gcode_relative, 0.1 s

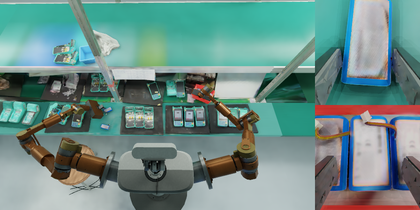R 626 -370 65, 51 -27 -82, -46 -89 0, 46. L 496 448 14, 30 -49 -82, -85 -52 0, 36. Camera -137 -21 1327, 46 2 -89, 1 -100 -1

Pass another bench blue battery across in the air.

T1 G91 G1 X0.0 Y0.0 Z0.0 A0.0 B0.0 C0.0 S51.4
T2 G91 G1 X0.0 Y0.0 Z0.0 A0.0 B0.0 C0.0 S26.6
